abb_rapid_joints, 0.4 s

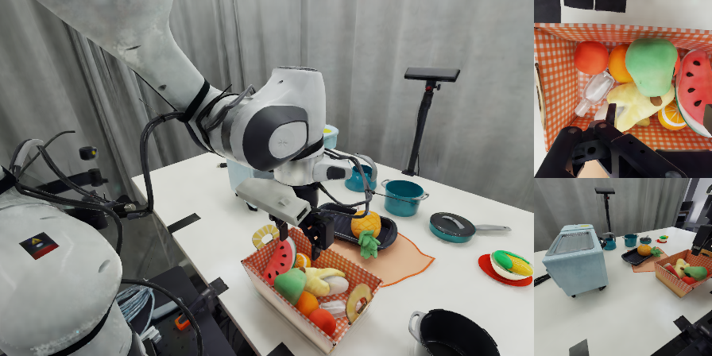R joints 23 -18 -30 -158 -14 141 -1, 373 -31 170, -3 -1 -100, -13 99 0, 81. Camera 100 -338 561, 50 73 -48, 80 -60 -8
MoveAbsJ [23.1,-18.1,-29.8,-158.3,-14.4,141.4,-1.5], vmax, fine, tool0;
g_MoveTo 81.0;

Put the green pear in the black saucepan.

MoveAbsJ [19.9,-22.6,-27.9,-163.1,-17.6,143.0,3.8], vmax, fine, tool0;
g_MoveTo 81.5;
